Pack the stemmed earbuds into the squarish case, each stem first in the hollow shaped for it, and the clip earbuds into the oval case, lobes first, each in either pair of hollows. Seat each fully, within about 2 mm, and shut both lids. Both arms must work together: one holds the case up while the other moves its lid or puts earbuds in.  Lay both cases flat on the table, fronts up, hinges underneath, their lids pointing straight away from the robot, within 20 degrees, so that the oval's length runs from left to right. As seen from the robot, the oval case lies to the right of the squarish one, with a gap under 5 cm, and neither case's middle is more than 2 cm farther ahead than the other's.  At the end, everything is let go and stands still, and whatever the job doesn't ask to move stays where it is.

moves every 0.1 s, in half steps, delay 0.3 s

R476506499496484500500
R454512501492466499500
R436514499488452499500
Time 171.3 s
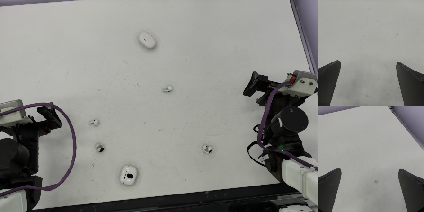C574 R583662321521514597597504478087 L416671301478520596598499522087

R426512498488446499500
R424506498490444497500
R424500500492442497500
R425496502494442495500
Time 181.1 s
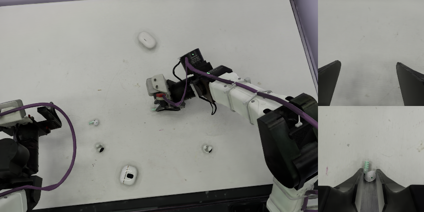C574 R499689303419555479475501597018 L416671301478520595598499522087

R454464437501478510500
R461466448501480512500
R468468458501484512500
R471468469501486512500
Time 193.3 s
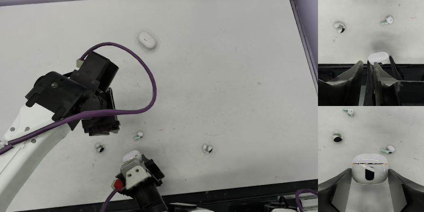C574 R486675264458536583587491548054 L475657281508599511597490520016

R526474519518532498490 L527498453468500495500
R525476515515522496490 L517504454474500499500
R519476510513514495490 L509510455478500500500
R513476509512510497490 L504514458482500502500
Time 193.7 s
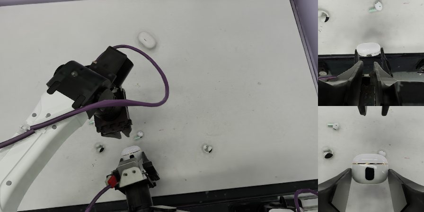C574 R486673267477531592596491527054 L483657279513599498597488520016

R509474509512510497490 L502520460482500502500
R507474509512508499490 L500524460481500504500
R505474509512508499490 L500528460481500504500
R505476507510508499490 L502526464483500504500
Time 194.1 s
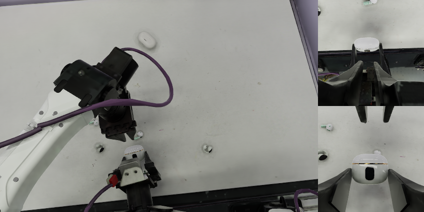C574 R488673267479530593596490525054 L485658277514599495597487520016

R504480504508506499490 L499522468483500504500
R504488502506504499490 L497518470486498503500
R506498503 L495514471486498503500
R504502500 L495512471488498503500
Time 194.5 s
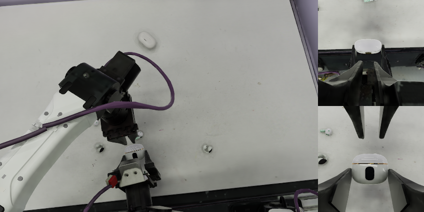C574 R488670268482526595597490522054 L485660275513599492597488519016

R502504500 L495508471488500503500
R502506500 L495508471488500503500
R502506500 L495506473488500503500
R502506500 L496502479492500503500
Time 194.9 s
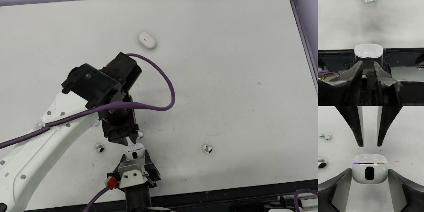C574 R488669268483525595597489520054 L485661275513599491597489520016

R502506500 L497500486494500501500
R502506500 L495500489
R502506500 L495500493
R502506500 L496498498
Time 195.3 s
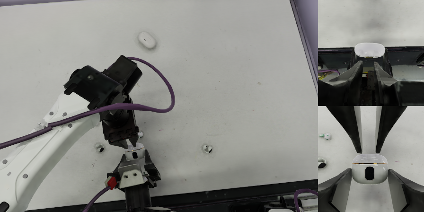C574 R488669268483525595597489520054 L485662273513598488597489520016

R502506500
R502506500
hold
hold
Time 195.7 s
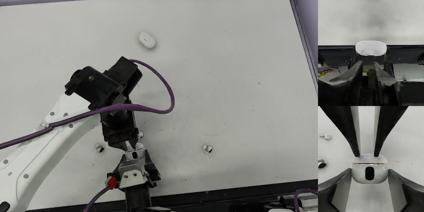C574 R488669268483525595597489520054 L485662272513598486597490521016

hold
L506508499
L513516493
L515524494
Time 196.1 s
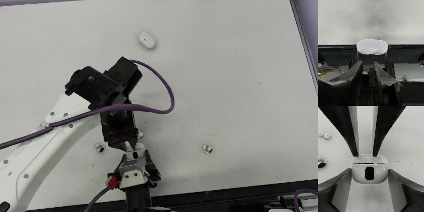C574 R488669268483525595597489520054 L485662271513598486597491521016

L516530498504502500500
L515530514506500499500
L511530525506500499500
L507530533506498499500
L503532532
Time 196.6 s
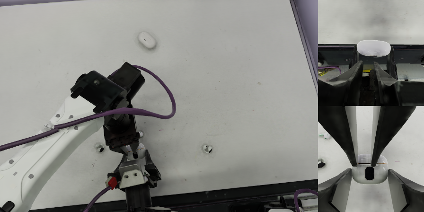C574 R488670268483525595597489520054 L486664269511598484598492520016

L503526532
R498494500 L503522532506500499500
R498490500 L502520538508500499500
R498488502 L502520542510500497500
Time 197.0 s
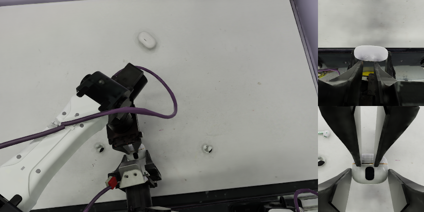C574 R488671268482526595597488521054 L486667270511598483598493520016

R498486502 L501518548510502499500
R496486502501502506490 L501518550512502499500
R496486502501502506490 L501518546512502499500
R496486504503502506490 L502516534510502499500
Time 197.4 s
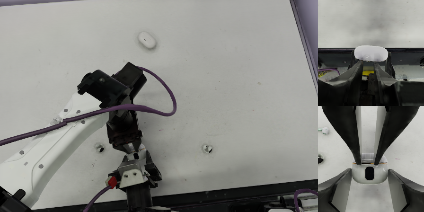C574 R489672268482527595597487522054 L486668271512597481597492521016

R496486502503502506490 L501512526510502501500
R496486502501502506490 L502510522508502501500
R498490502 L502508520508502501500
R498492500 L502506520508502501500
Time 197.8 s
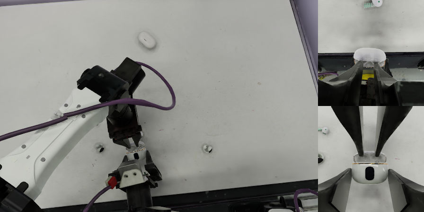C574 R489671268482527595597487522054 L486669274513598484597491521016

R498492500 L500504518508502501500
R500494500 L500500516506502501500
L501498510
L501498506
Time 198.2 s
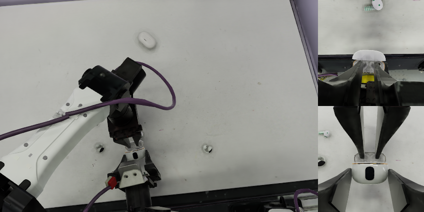C574 R488670268482525595597489521054 L486671275511598485598492520016

hold
R500504498
hold
hold
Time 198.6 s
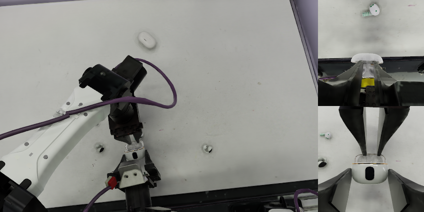C574 R488669268482525595597489521054 L487671277512598487598491519016

hold
L494482499498502500500
L488464499496502502500
L475456507498516502500
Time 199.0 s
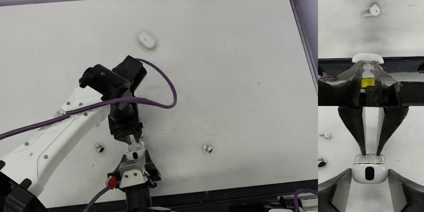C574 R488669268482526595597489521054 L487671277512598487598491519016

L463458510498530504500
L455480511499544506500
L449498509499552506500
L449508505499556506500
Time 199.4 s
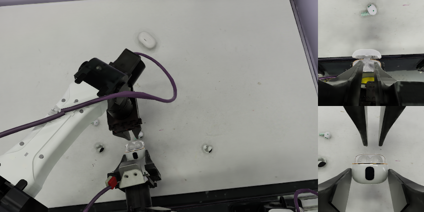C574 R488669268482526595597489521054 L486666280513599489598489516016

L449510507501558506500
L453510511504558504505
L454512513504558504505
L454514513504558502506
